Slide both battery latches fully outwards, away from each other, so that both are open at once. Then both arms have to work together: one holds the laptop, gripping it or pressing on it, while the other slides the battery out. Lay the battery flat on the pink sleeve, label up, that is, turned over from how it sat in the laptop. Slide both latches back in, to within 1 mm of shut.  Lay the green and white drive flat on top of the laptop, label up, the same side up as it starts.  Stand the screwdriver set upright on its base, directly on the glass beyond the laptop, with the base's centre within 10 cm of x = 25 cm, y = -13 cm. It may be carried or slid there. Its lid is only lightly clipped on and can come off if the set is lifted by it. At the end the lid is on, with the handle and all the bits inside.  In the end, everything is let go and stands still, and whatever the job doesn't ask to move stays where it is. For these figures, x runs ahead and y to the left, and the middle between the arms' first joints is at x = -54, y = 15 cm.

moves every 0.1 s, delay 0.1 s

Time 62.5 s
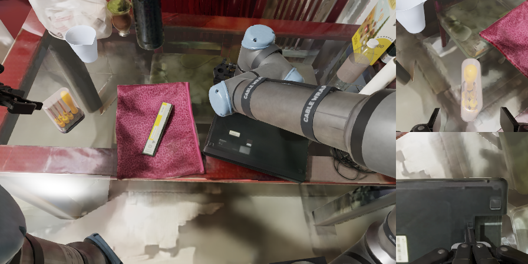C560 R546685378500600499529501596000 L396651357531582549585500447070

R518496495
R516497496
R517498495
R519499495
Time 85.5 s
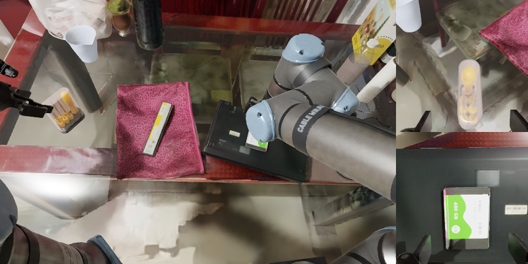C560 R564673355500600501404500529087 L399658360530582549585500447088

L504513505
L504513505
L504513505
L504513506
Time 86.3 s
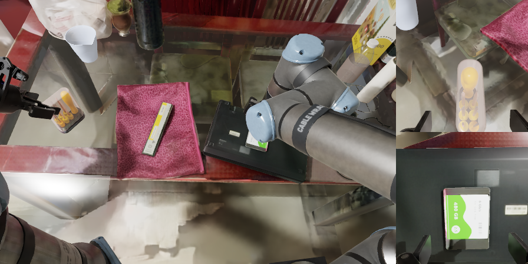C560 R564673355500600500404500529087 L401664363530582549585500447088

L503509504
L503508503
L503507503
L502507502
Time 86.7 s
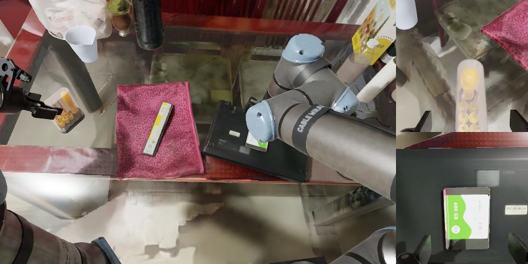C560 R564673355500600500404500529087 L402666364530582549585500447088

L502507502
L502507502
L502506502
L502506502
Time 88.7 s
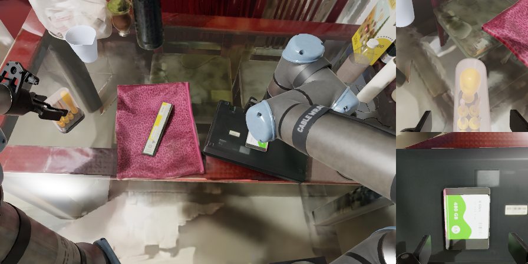C560 R564673355500600500404500529087 L403670366530582548585500447072

L500500500500500500460
L500500500500500500460
L500500500500500500460
L500500500500500500460
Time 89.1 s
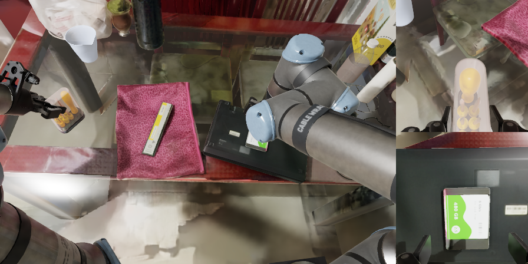C560 R564673355500600500404500529087 L403670366530582548585500447039

L500500500500500500461
L500500500500500500461
L500499500500500500461
L500498500
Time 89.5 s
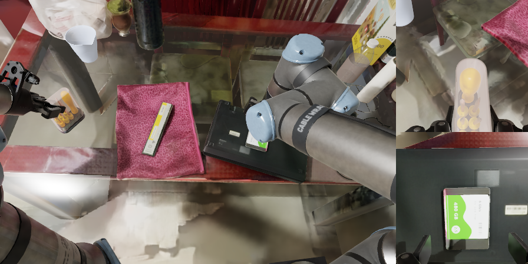C560 R564673355500600500404500529087 L403670366530582548585500447039

L501498506500502500490
L503498512500504500490
L505498517501506500490
L505499516501506500490
L506499518501507500490
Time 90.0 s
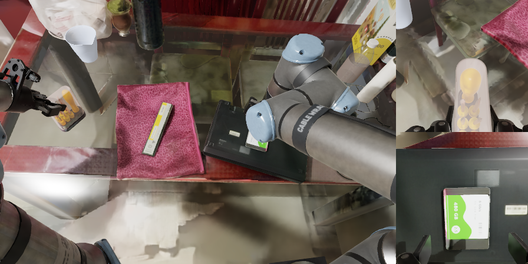C560 R564673355500600500404500529087 L404670368532582547583500444039

L507499520500507500490
L507499521500508500490
L508499523500508500490
L508499523500509500490
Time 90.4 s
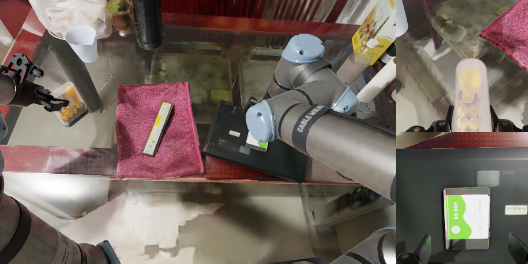C560 R564673355500600500404500529087 L405670373535582545579500439039

L507499520500508500490
L507499521500508500490
L507500521500508499490
L507500522500508499490
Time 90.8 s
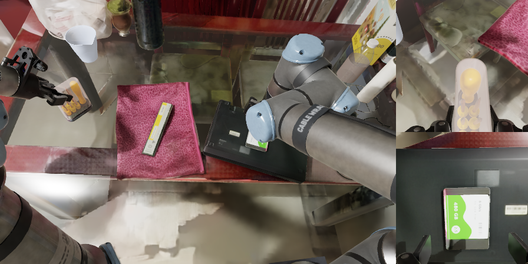C560 R564673355500600500404500529087 L407669378538582543575500434039

L508500523500508499490
L508500523501508500490
L507499521501508500490
L507499522501508500490
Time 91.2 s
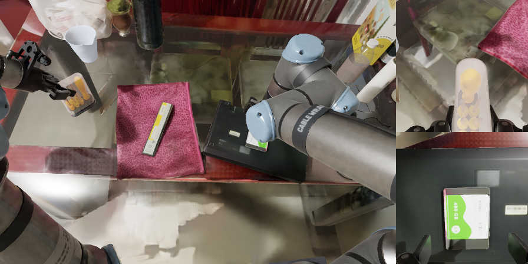C560 R564673355500600500404500529087 L409670383541582540571500429039

L507499522500508500490
L508499523500508500490
L508500523500508500490
L508500523500508500490
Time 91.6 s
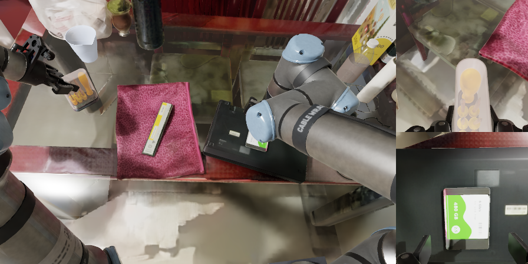C560 R564673355500600500404500529087 L410669389543582537566500425039

L507500521500508500490
L507500522500508500490
L507500522500508500490
L508499523500508500490
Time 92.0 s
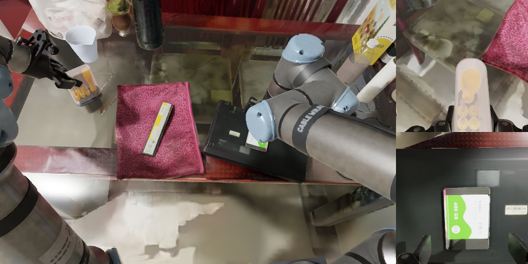C560 R564673355500600500404500529087 L412670394546582534561500420039

L508499523500508500490
L508499523501509500490
L507500521501508500490
L507500521501508500490
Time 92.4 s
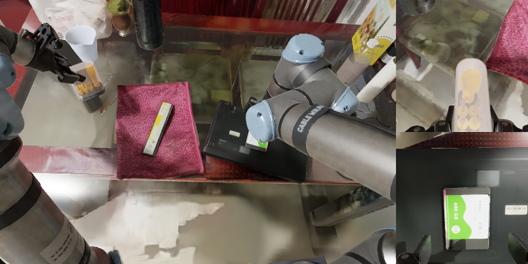C560 R564673355500600500404500529087 L414669399548582531555500416039

L508500522500508500490
L508500523500508500490
L508500523500508499490
L508500524500509500490
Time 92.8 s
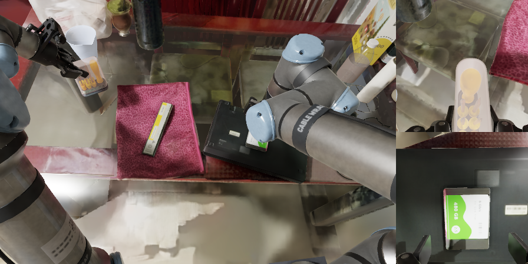C560 R564673355500600500404500529087 L415670404550582528549500413039

L507500520500507500490
L509499520500507500490
L510499519500507500490
L512500519500507500490
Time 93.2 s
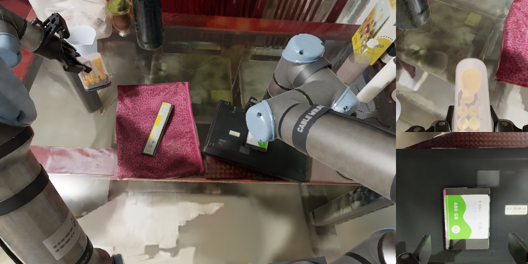C560 R564673355500600500404500529087 L417669409551582525544500410039

L513500520500508500490
L513500519500507500490
L516500516500506500490
L519500512500504500490
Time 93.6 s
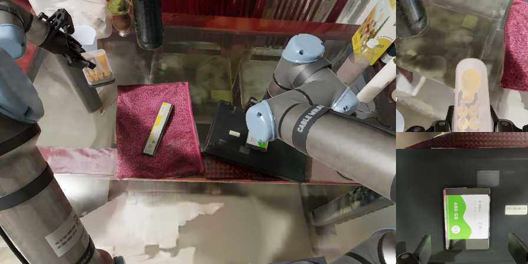C560 R564673355500600500404500529087 L420669414553582522538500408039

L521500508500503500490
L523500506
L524500505500502500490
L522500504
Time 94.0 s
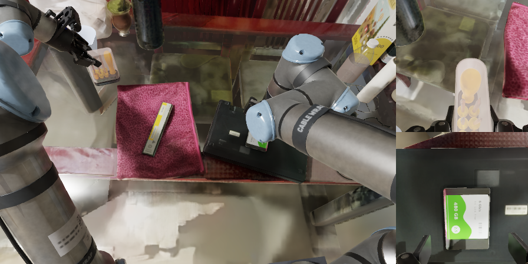C560 R564673355500600500404500529087 L425670416553582520536499407039

L522500504
L522500504
L523500504501501500490
L524500504
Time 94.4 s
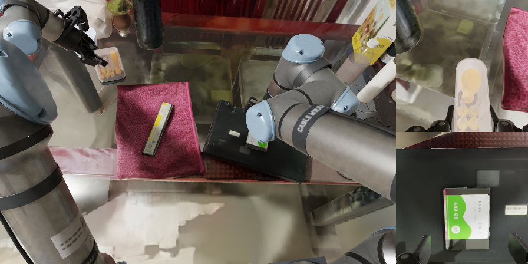C560 R564673355500600500404500529087 L430669417553582520535500406039

L525501503500502500490
L523500503
L523500503
L523500504
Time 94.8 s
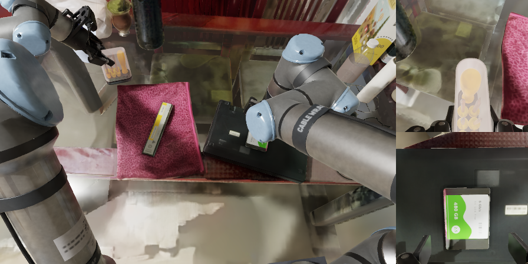C560 R564673355500600500404500529087 L436670418554582519534500406039

L523500504500501500490
L524500504
L524500504501502500490
L521500504
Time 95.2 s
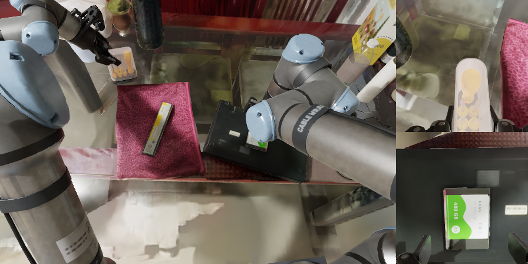C560 R564673355500600500404500529087 L442670418554582518533499406039

L521500504
L522500504
L523499504
L524499504500501499490
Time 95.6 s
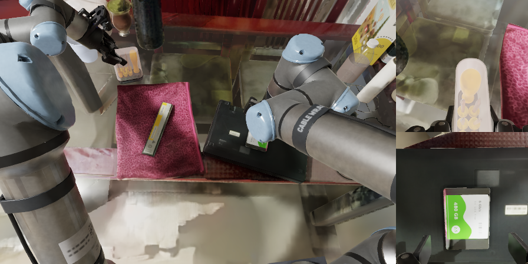C560 R564673355500600500404500529087 L447670419554582518532500405039

L525499504
L522499504
L523500504500502500490
L523500504
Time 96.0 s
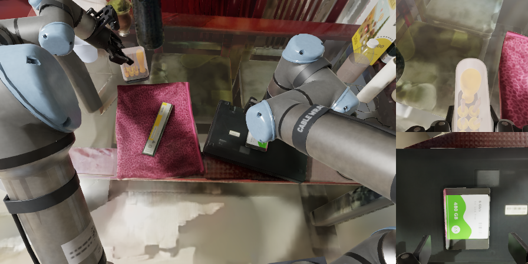C560 R564673355500600500404500529087 L452670420555582518531500405039

L524500504
L524500504
L524500504
L522500503500501500490
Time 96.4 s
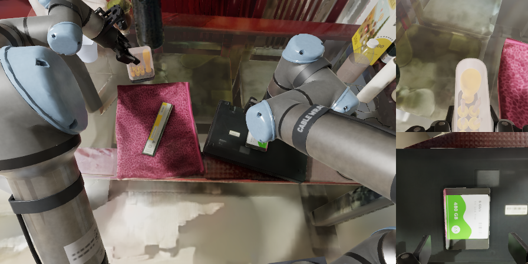C560 R564673355500600500404500529087 L458670421555582517530500405039

L522500503
L522500504
L523499504500502500490
L524499504
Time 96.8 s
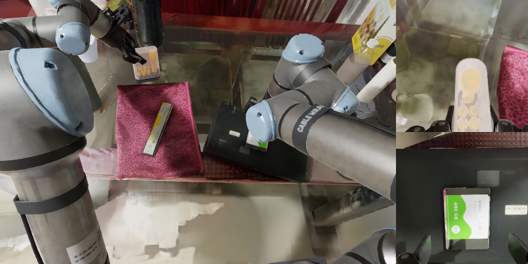C560 R564673355500600500404500529087 L464670422555582516530499404039

L525499504
L521500503
L521500503
L521500504501501500490
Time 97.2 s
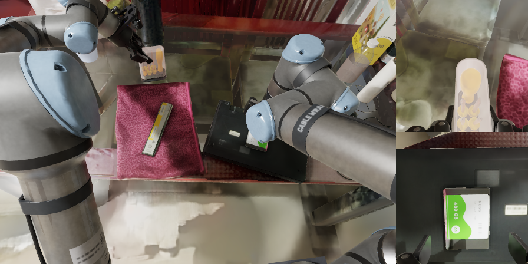C560 R564673355500600500404500529087 L469670423555582516528499404039

L523500504
L524500504501502500490
L524500504
L522500504
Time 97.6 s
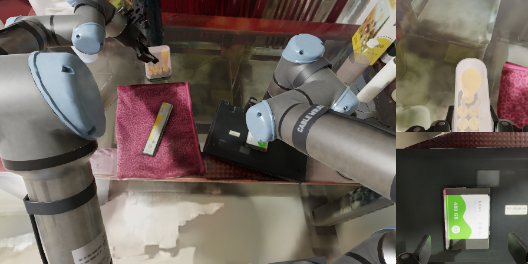C560 R564673355500600500404500529087 L474670423555582516527500404039

L522500504
L523500504
L524500504500501500490
L524500504
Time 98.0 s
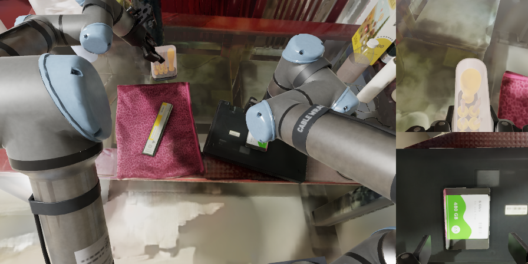C560 R564673355500600500404500529087 L480670424555582515527500404039

L524500504500502500490
L522500503
L522500503
L523500503
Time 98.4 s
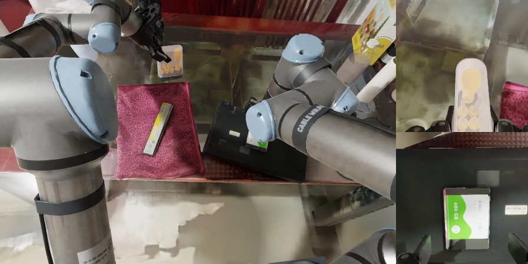C560 R564673355500600500404500529087 L485670425555582514525500403039

L524500503
L524500504500501500490
L525499504
L522499504
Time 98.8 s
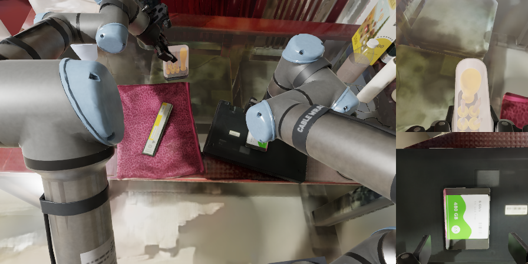C560 R564673355500600500404500529087 L491670426556582514525500403039

L522500504500502500490
L523500504
L523500503
L524500503
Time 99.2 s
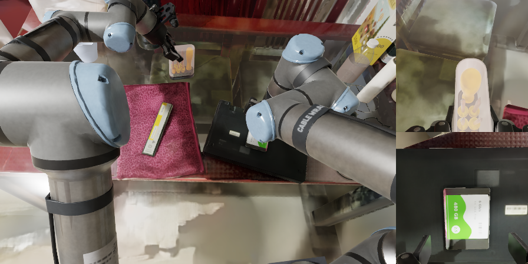C560 R564673355500600500404500529087 L496670427556582513523500403039

L525500503500502500490
L521500503
L522500503
L522500503
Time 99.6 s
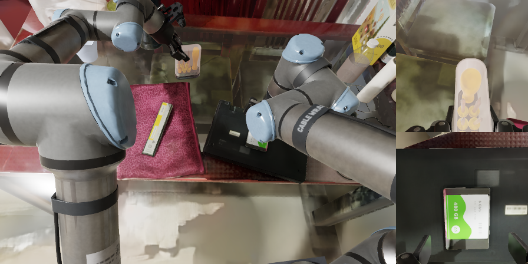C560 R564673355500600500404500529087 L502669427556582512522500402039

L523500503
L524500504
L524500504500501500490
L522500504
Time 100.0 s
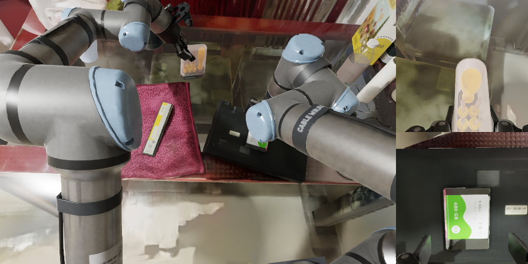C560 R564673355500600500404500529087 L507670428556582512522500402039

L522500504
L523500503500502500490
L523500503
L524500503
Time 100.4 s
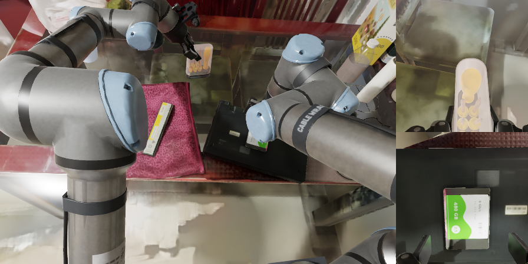C560 R564673355500600500404500529087 L513669429556582511521500402039

L525500503
L522500503
L523500503500501500490
L523500503
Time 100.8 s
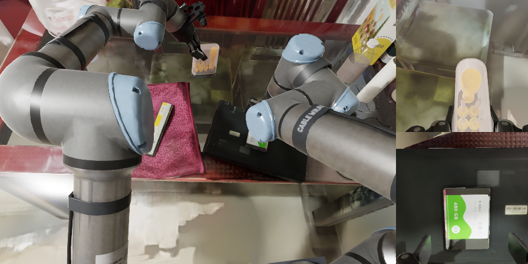C560 R564673355500600500404500529087 L518669430556582511520500402039

L523500504500502500490
L524500504
L524501504
L522501503
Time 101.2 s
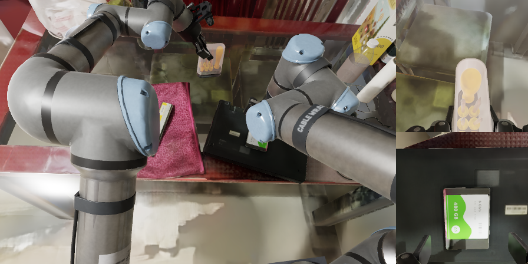C560 R564673355500600500404500529087 L524669431556582510518500402039

L523501503500501500490
L523500503
L524500503500502500490
L524500503
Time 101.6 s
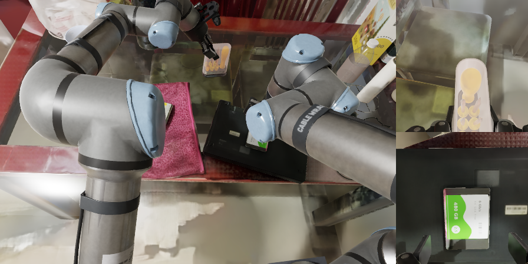C560 R564673355500600500404500529087 L529670432556582510518500402039

L525500503
L521500503
L521500503
L521500503500501500490
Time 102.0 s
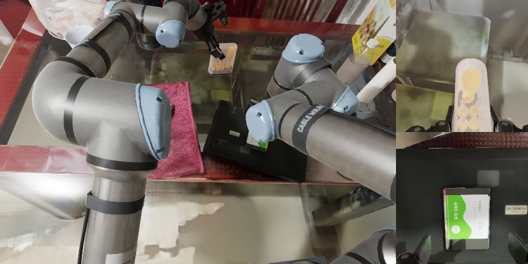C560 R564673355500600500404500529087 L535669432556582509516500401039

L523500503
L520500503
L514502502
L509503502
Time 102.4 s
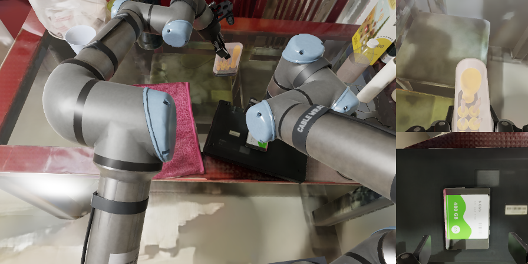C560 R564673355500600500404500529087 L540669433556582509516500401039

L505503501
L502503500
L501503500500501500540
L500503500500501500540
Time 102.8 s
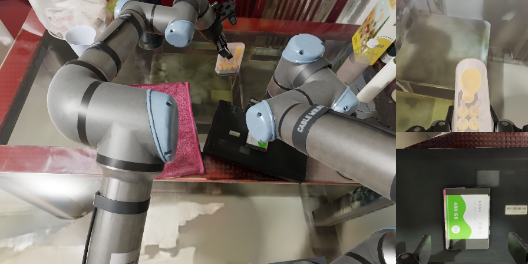C560 R564673355500600500404500529087 L541670433556582509516500401039

L500503500500501500540
L500503500500500500540
L500501500500500500540
L499498500500500500525
